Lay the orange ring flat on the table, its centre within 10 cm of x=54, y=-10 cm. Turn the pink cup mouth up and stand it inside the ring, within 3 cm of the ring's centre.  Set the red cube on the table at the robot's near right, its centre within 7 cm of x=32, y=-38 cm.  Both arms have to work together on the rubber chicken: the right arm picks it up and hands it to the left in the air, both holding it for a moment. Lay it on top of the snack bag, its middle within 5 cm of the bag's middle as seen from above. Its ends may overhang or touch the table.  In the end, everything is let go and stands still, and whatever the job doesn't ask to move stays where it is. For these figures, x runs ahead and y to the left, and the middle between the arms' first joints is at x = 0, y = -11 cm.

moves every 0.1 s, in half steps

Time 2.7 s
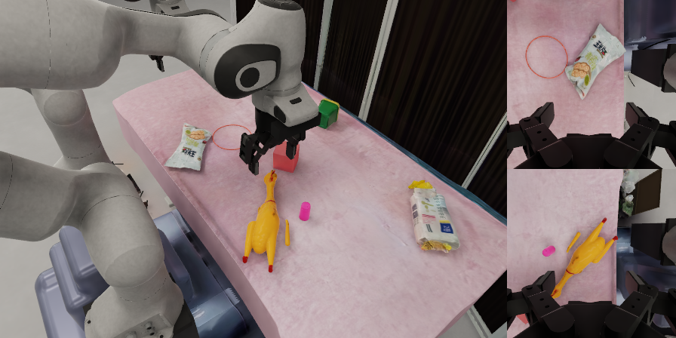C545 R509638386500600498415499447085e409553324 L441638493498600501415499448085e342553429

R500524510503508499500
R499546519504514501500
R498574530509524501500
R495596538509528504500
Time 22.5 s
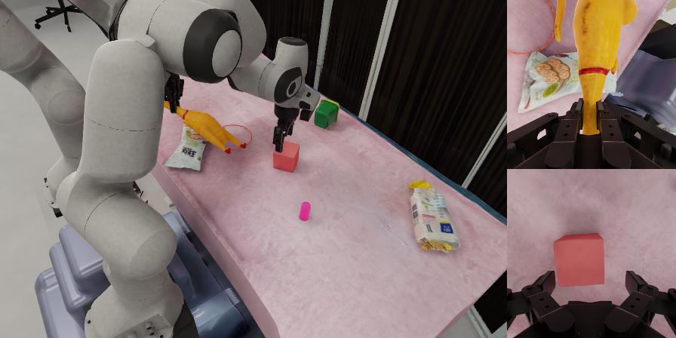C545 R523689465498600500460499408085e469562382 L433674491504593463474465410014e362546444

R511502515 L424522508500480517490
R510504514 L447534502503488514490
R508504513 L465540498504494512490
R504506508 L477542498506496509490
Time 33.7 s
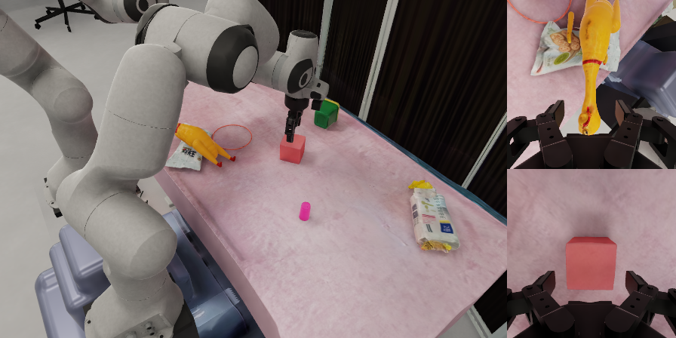C545 R531690478499600500467500406085e475571390 L424665500498594465484465408062e359547440

R505500496
R503498495
R501498496
R499498497
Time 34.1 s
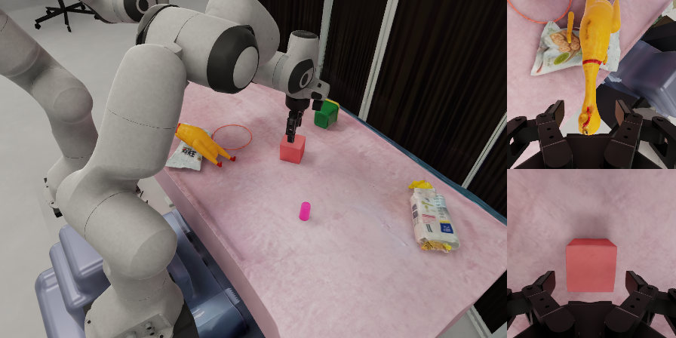C545 R532691478499600500467499406085e475572390 L424665500498594465484465408062e359547440

R499498497
R499498497
R499498497
R499498497
R499498497
R499498497
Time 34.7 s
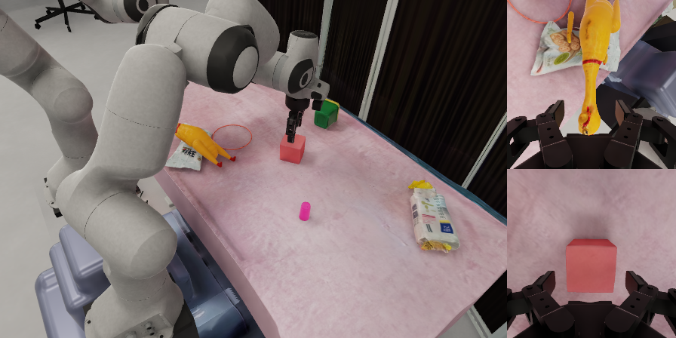C545 R532691478499600499467499406085e475572390 L424665500498594465484465408062e359547440

R498498496
R498498496
R497498498
R497498498
R498498496
R498498496
R498498496
R498516499
R498536499
R500558500501502498500
R504574505
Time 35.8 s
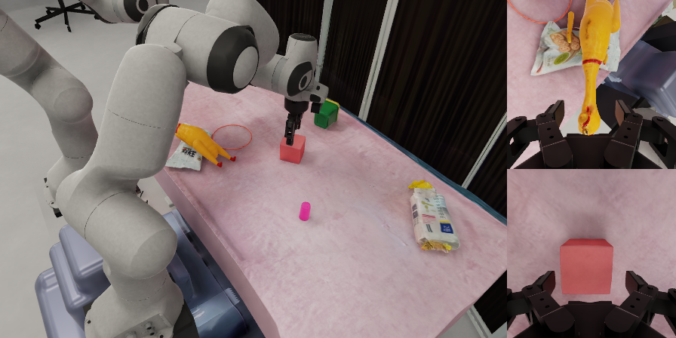C545 R531693477499600498466498406085e476572390 L424665500498594465484465408062e359547440

R506578509
R508576513
R509556516
R509536516
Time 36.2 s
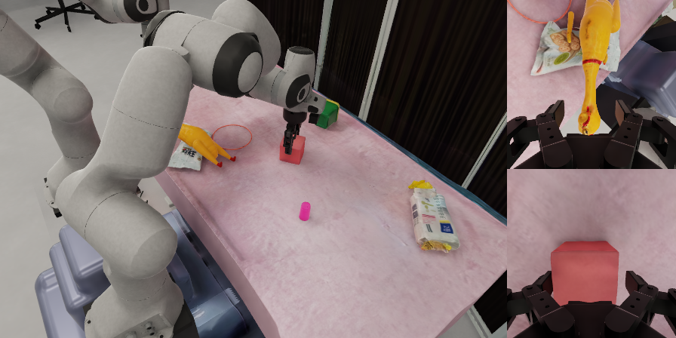C545 R531702476499600498466498406085e477575392 L424665500498594465484465408062e359547440

R510520517
R512512518
R512510518504502498460
R512510518504502498460
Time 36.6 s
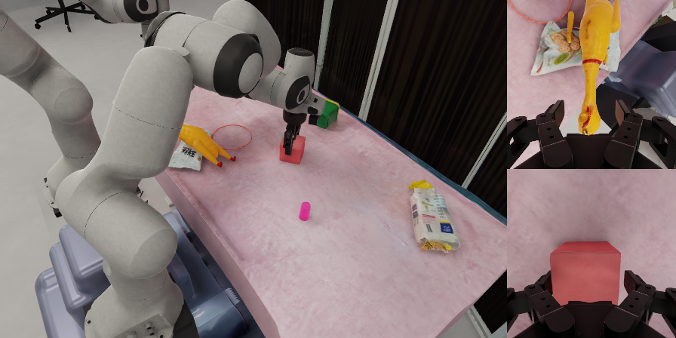C545 R531702476500600499465499406077e477576393 L424665500498594465484465408062e359547440

R511512515503500499460
R508512513503500499460
R506512509502500501460
R504514508502500501460
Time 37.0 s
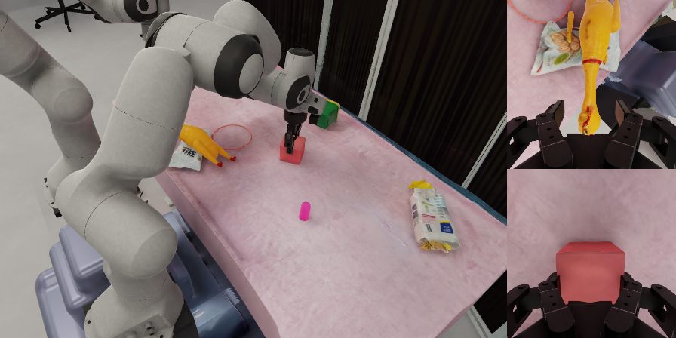C545 R531702477500600499465499406061e477576393 L424665500498594465484465408062e359547440

R504512508502500501460
R505510506502500501460
R504510505
R504510505
R504510505
R502510504
R502486504
R502464504
R502442504
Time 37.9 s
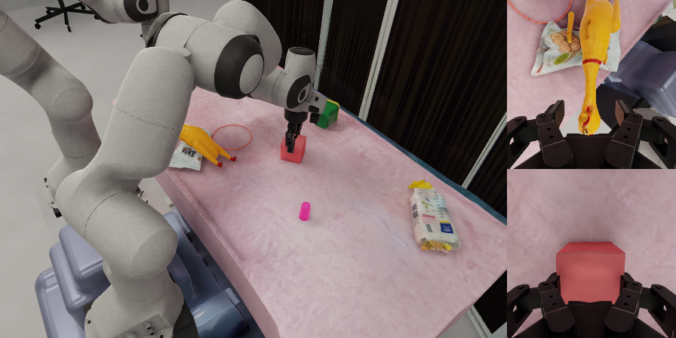C545 R532701479501600501465501406061e478576393 L424665500499594465484465408062e359547440

R498426499
R493434493
R487448486
R485464483497500505490
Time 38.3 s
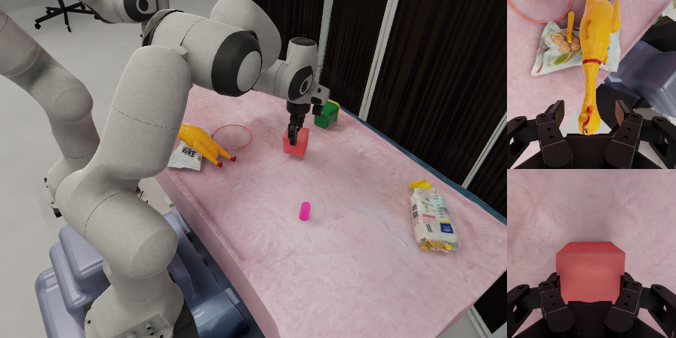C545 R534695480502600502465502406061e477575392 L424665500499594465484465408062e359547440

R484476481497500505490
R484482481497500505490
R483482483497500505490
R484482484
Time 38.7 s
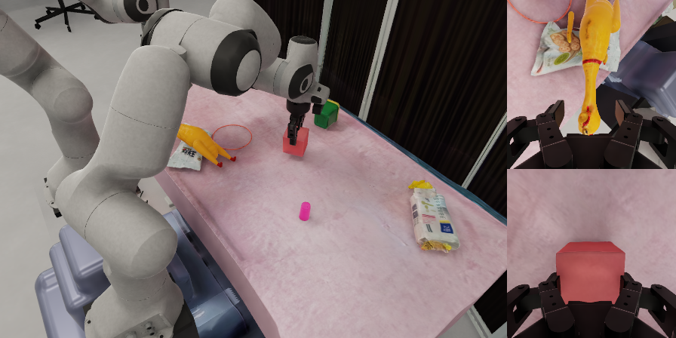C545 R534694479501600500465501406061e476574392 L424665500499594465484465408062e359547440

R486484488
R487490491
R489496495
R492502497
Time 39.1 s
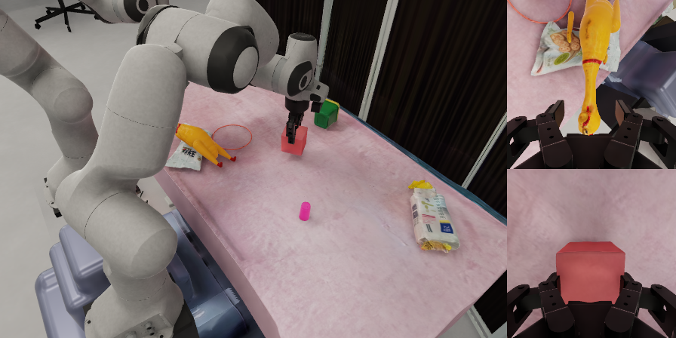C545 R532692478501600500465500406061e475572390 L424665500499594465484465408062e359547440

R498504499
R502504501
R505502503
R505500503
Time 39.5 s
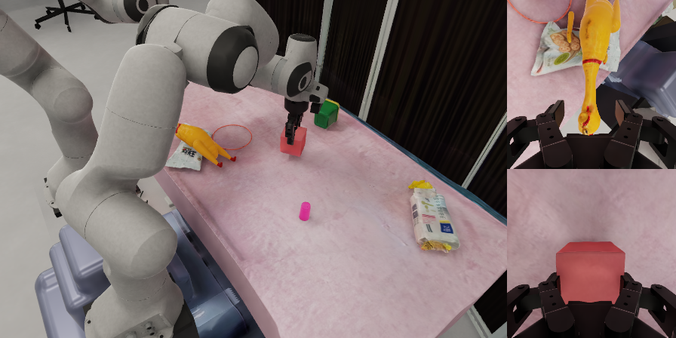C545 R531693477500600500464499407061e475572390 L424665500499594465484465408062e359547440

R504500505
R504500505
R504502505
R504502505
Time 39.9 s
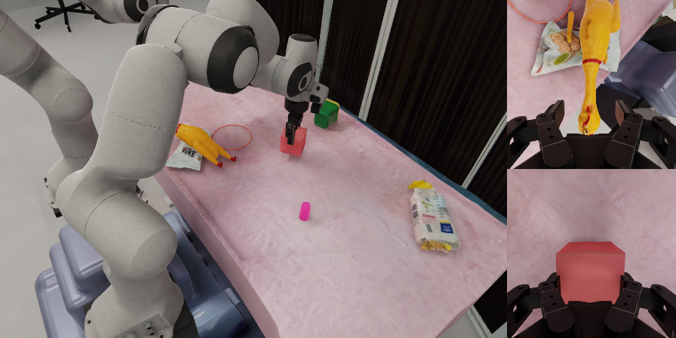C545 R532693477500600500465500406061e475572390 L424665500499594465484465408062e359547440

R504502505
R504502505
R504502505
R502502504
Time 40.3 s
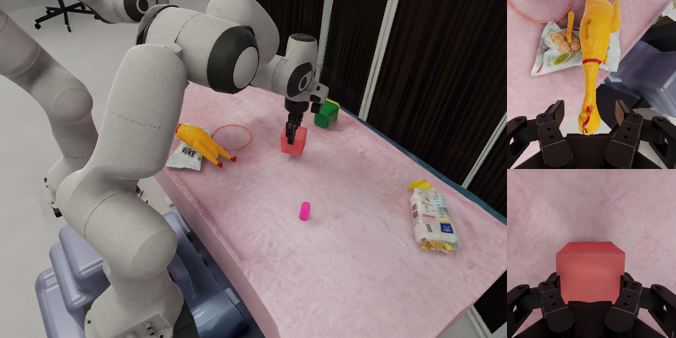C545 R532692478500600500465500406061e475572390 L424665500499594465484465408062e359547440

R502502504
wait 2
R496502478
R490502452
R483502423
R476498398
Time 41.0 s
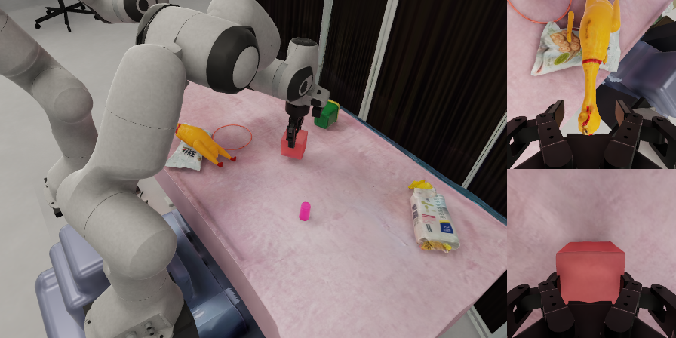C545 R532694473500600500465500406061e475571388 L424665500499594465484465408062e359547440

R469490384
R469484404
R467482404
R463484402
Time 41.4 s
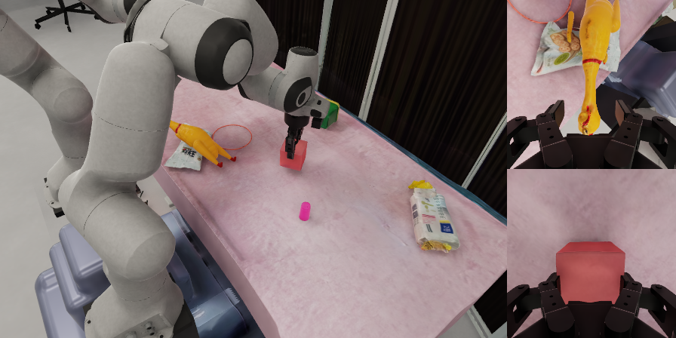C545 R530694461499600500465500406061e473565382 L424665500499594465484465408062e359547440

R463486392
R468488410
R468488405
R469486404
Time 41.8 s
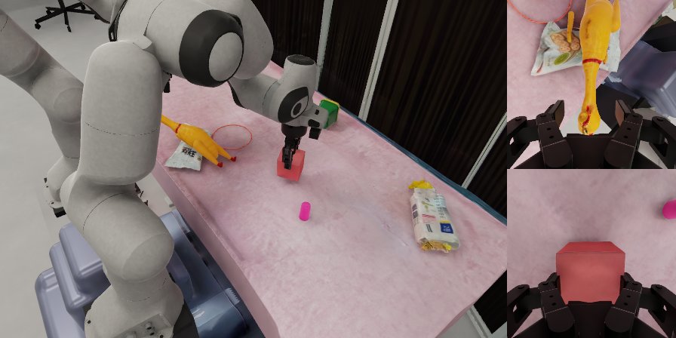C545 R527694449499600500465500406061e470560376 L424665500499594465484465408062e359547440

R466488394
R472486410
R472486407
R471486405
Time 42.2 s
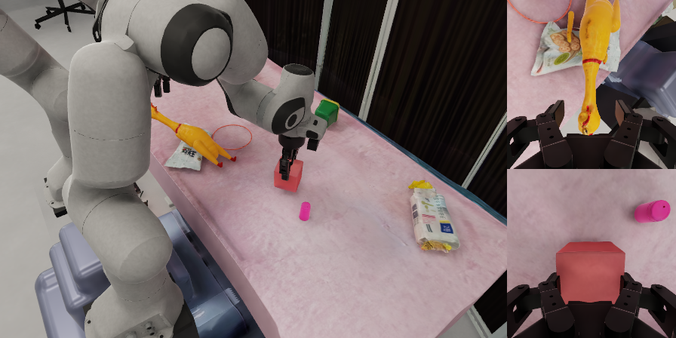C545 R524694438499600500465500406061e467556370 L424665500499594465484465408062e359547440

R469488394
R474488411
R472486407
R470486406
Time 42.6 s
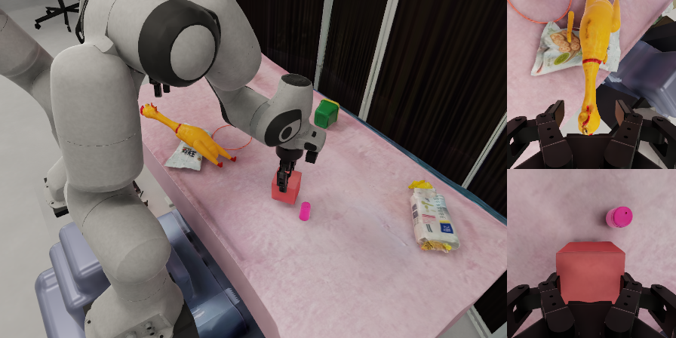C545 R522694426499600500465500406061e463552365 L424665500499594465484465408062e359547440

R468486398
R471488415
R471488412
R470488409
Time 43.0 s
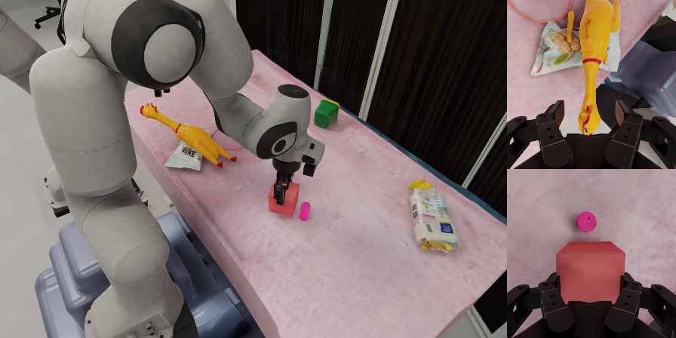C545 R519694414499600500465499406061e459550360 L424665500499594465484465408062e359547440

R470488399
R473488416
R473488413
R471488412
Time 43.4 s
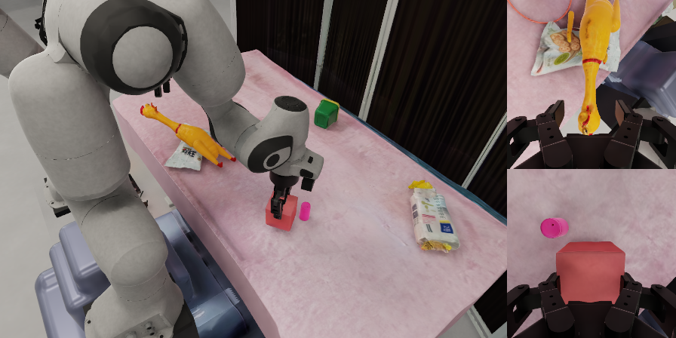C545 R517694402499600499465499406061e454548354 L424665500499594465484465408062e359547440

R470488406
R473490420
R475502434
R476514450
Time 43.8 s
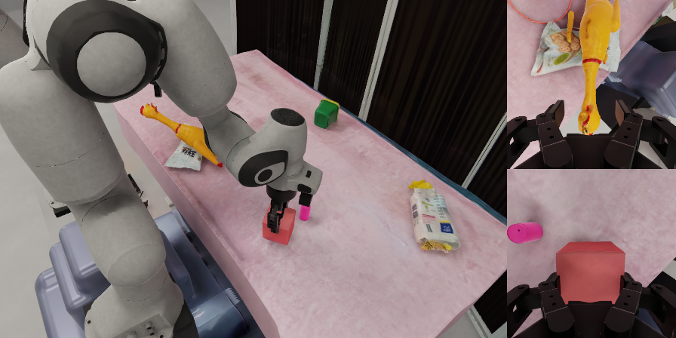C545 R515694391499600500465500407061e450547350 L424665500499594465484465408062e359547440

R480524459
R483526464
R487524469
R491520474
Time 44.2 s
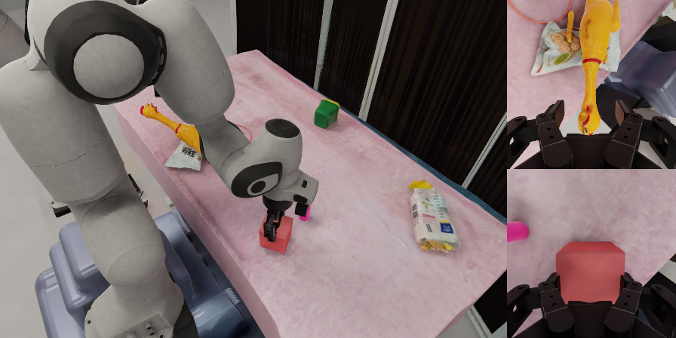C545 R513697387500600501465500406061e451547349 L424665500499594465484465408062e359547440

R494522481
R496522488
R497524491
R496526492
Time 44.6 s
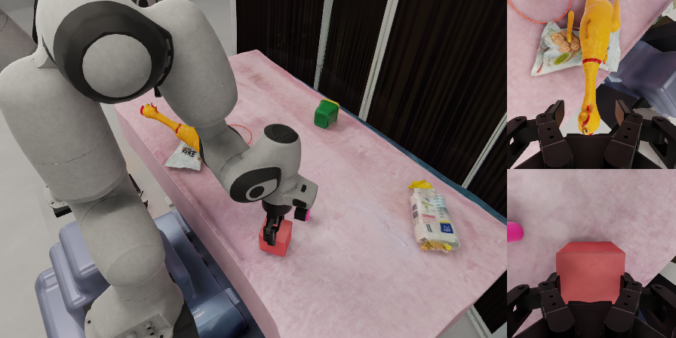C545 R513699386500600501465501406061e453547351 L424665500499594465484465408062e359547440

R496526492
R496520492
R497514493
R497508493
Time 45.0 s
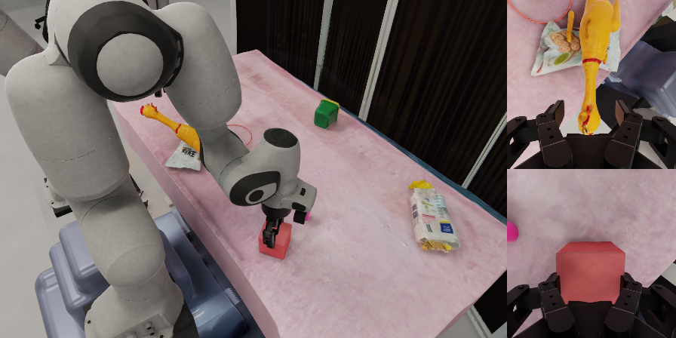C545 R512702386500600500465500406061e455548352 L424665500499594465484465408062e359547440

R498506496
R498504496
R498504496
R498504496
R498504496
R497504498
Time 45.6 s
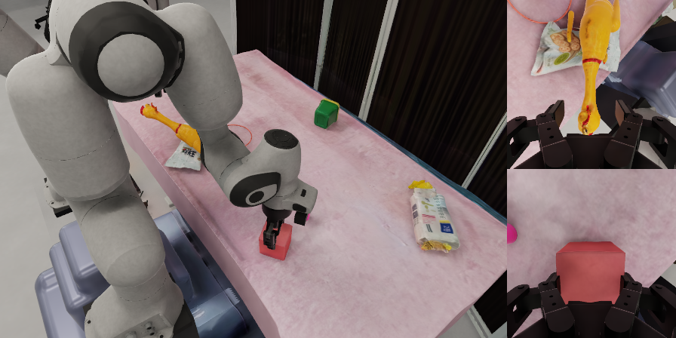C545 R513702385500600500465500406061e456548352 L424665500499594465484465408062e359547440

R496502499
R494502501
R494502501
R494502501
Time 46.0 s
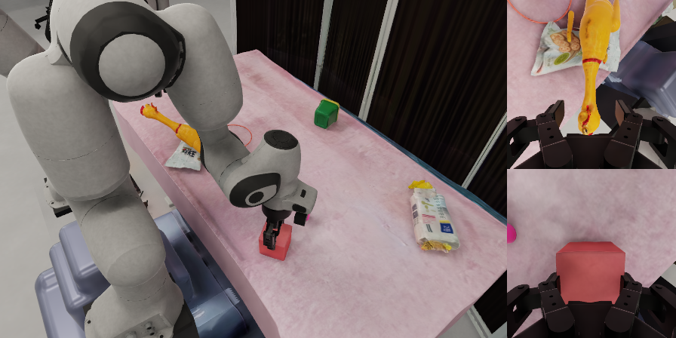C545 R513702385500600500465500406061e456548352 L424665500499594465484465408062e359547440

hold
hold
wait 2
R500500500499500502524 L524512507504502501500
R500500500499500502524 L546526515508504498500
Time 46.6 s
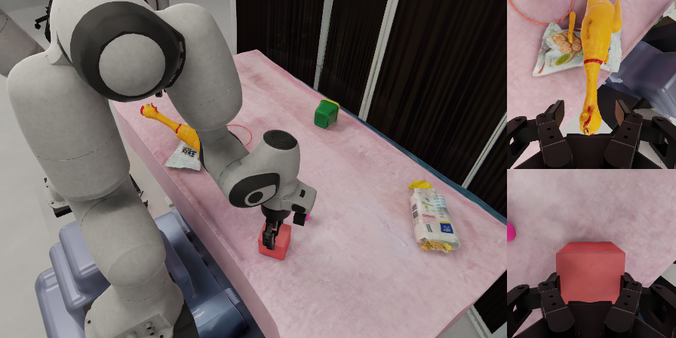C545 R512702385500600500465500406064e456548352 L425665501499594466484467407062e360547441

R500486500499500502524 L568540518510506500491
R500470500500500500517 L581550520512508501491
R502454501500500500509 L588556524511508502494
R502452501 L570542522508504503500
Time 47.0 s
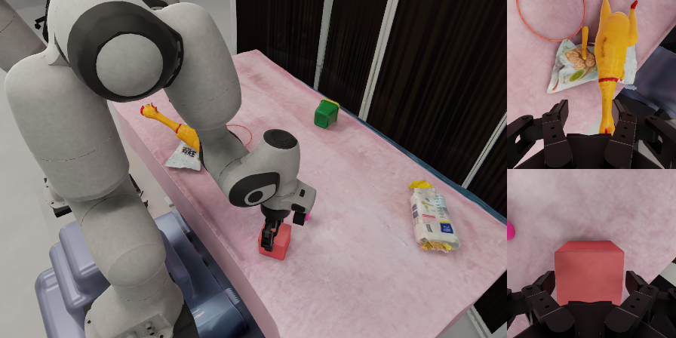C545 R512701385499600500465500406085e454547351 L435672503500596473479474406053e366546446

R504430501 L573542524507504505495
R504412501 L578542527509502504495
R504398501 L587546529511504502495
R506408499 L573538521508502503500
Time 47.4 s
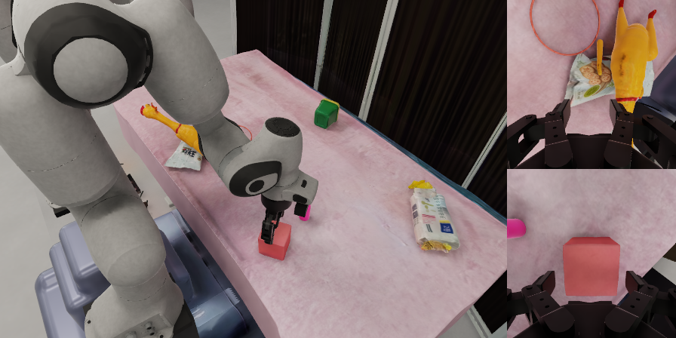C545 R512693386499600501465500406085e447546346 L444677506500598479477479405048e375546453

R521424512499500497495 L576542521508504503495
R535444527497500498495 L579546526508504503495
R548456540 L589550530511504502494
R544468535 L573544524508502503500
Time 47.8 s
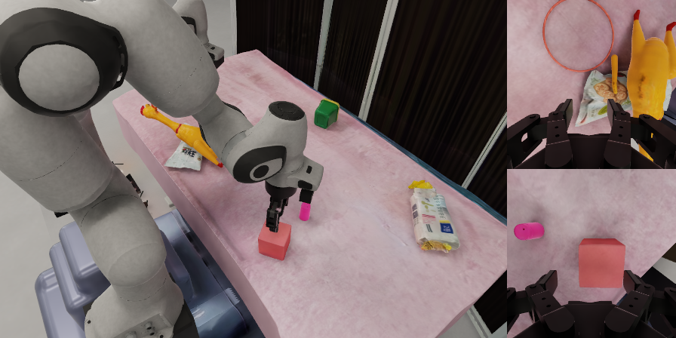C545 R515686390500600502466502406080e442545343 L454682509500599484475484404043e384547458

R550486544496502499495 L576546523509504504494
R555504550494504501495 L579550526511504502494
R562516558494504501500 L586552530513506502495
R555516550494504501500 L569544526511506505500
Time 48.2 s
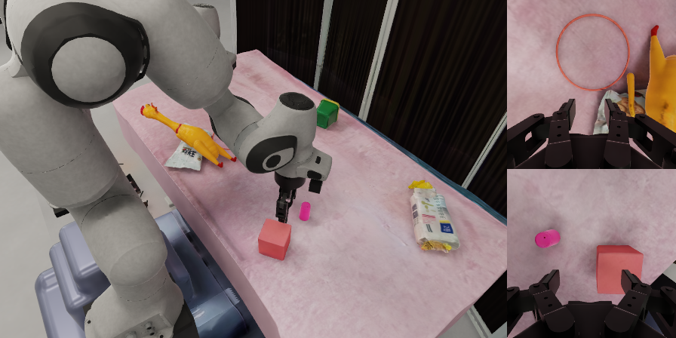C545 R521686396500600502467502406075e447546347 L464688512502599489473489404037e393550464

R557520554496504502494 L571548527511506505495
R557518554497504501494 L571546527511506505494
R559516555 L570546529512504504500
R556514553 L565544526512504504500
